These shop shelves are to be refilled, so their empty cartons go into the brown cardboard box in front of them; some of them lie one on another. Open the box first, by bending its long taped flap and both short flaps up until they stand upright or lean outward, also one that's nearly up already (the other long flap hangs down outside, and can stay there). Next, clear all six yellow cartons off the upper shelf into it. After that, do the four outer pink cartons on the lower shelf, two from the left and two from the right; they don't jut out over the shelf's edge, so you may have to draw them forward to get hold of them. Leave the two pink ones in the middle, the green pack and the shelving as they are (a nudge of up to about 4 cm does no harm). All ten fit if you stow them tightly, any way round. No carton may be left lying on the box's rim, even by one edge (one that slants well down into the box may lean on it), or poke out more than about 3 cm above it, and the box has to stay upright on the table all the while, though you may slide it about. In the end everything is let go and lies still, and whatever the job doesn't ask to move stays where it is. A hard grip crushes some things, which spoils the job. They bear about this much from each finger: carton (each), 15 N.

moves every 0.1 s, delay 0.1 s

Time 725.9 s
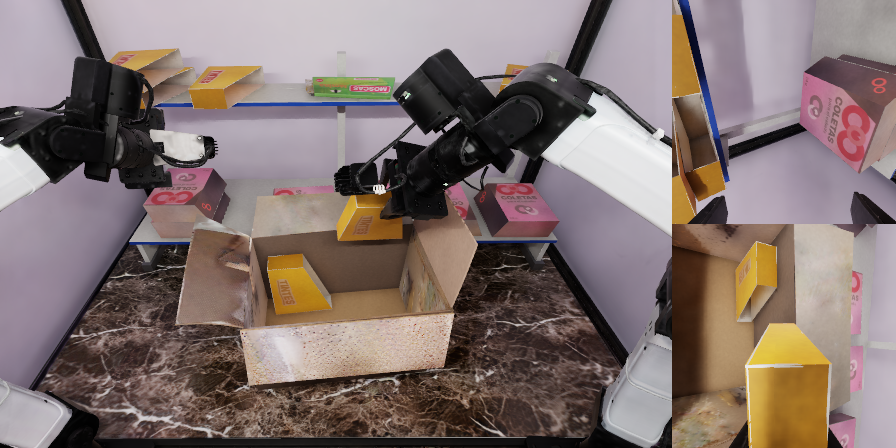C541 R519588356456580541489450586031 L426579391488548587504587452072

R495511493493499500500 L473449519527502499500
R496509495495499499500 L472447518528502500505
R497509495495498499500 L474447516528502500505
R497509495495498499500 L476448513528502500500
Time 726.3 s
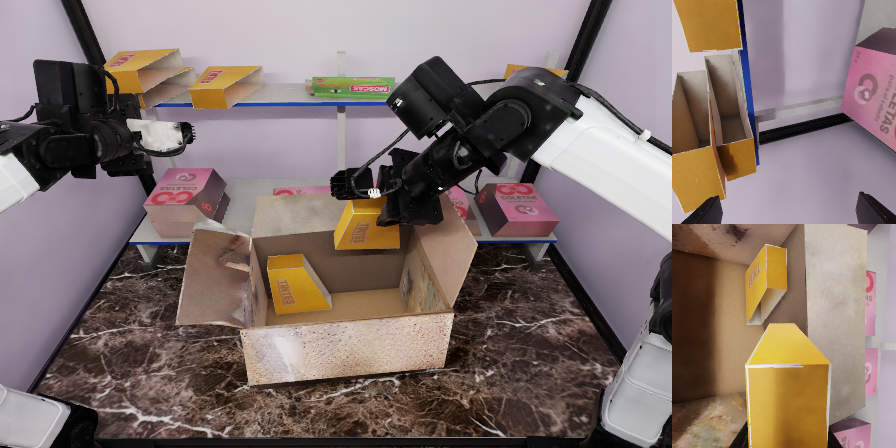C541 R518589355456581538490453588031 L416574398486535593503594465077

R497509496496498499500 L485452507523502500500
R497508498497499499500 L489453504522503500505
R498506499 L490454501520503499505
R500504500 L488459501519502499500
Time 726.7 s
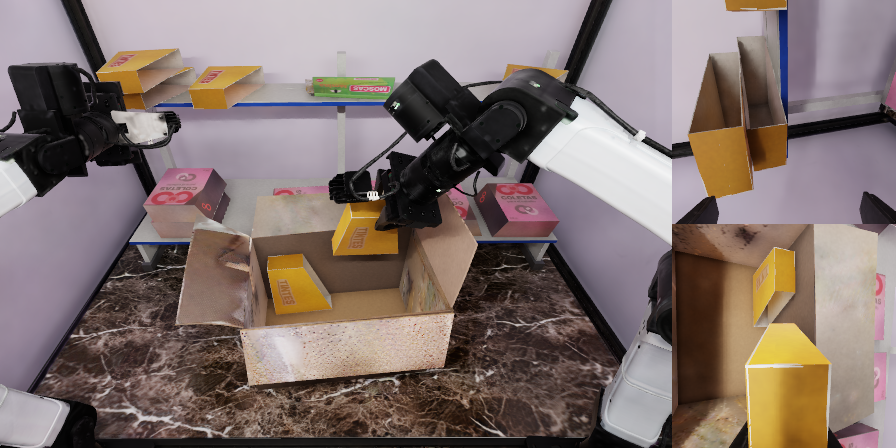C541 R518590354455582535489456589031 L409569403486521597501598479082

R501502500 L489464500517501499500
L493466499516501499500
L494468499514501499500
L494470499513501499500
